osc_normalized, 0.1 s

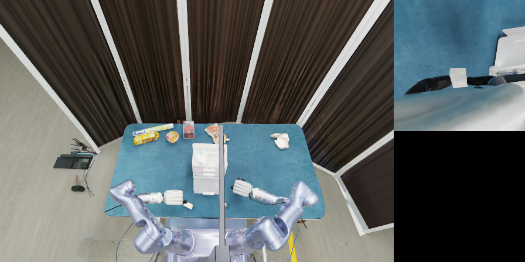R 327 -197 95, 36 1 -93, 18 98 8, 21, tips -2 95 109, -15 117 136, -22 85 85, -38 77 76, -54 79 68. L 242 158 104, 11 -26 -96, -8 -97 25, 48, tips -5 88 121, 8 127 142, 19 82 84, 31 76 70, 49 80 63. Camera -117 45 1411, 54 1 -84, 0 -100 -1

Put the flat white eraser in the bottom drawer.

[-0.004, 0.037, 0.013, 0.013, 0.005, 0.016, 1.00, 0.000, 0.000, 0.000, 0.000, 0.000, 0.000, 0.000, 0.000, 0.000, 0.000, 0.000, 0.000, 0.000, 0.000, 0.000, 0.001, -0.001, -0.006, 0.003, 0.005, 0.022, 0.01, 0.000, 0.000, 0.000, 0.000, 0.000, 0.000, 0.000, 0.000, 0.000, 0.000, 0.000, 0.000, 0.000, 0.000, 0.000]
